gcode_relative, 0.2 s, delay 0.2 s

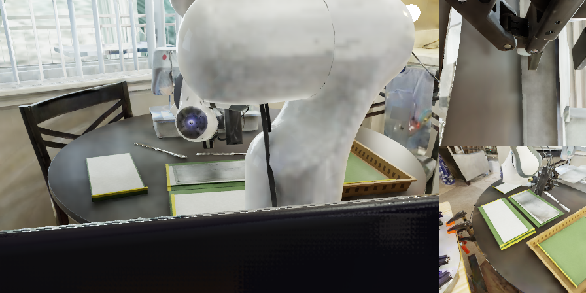R 747 -1 78, 92 -24 -31, 32 1 95, 36. Camera -407 143 433, 93 -14 -34, -15 -99 0

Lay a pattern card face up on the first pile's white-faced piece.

G91 G1 X0.1 Y-0.7 Z0.0 A0.1 B0.1 C-0.2 S36.1
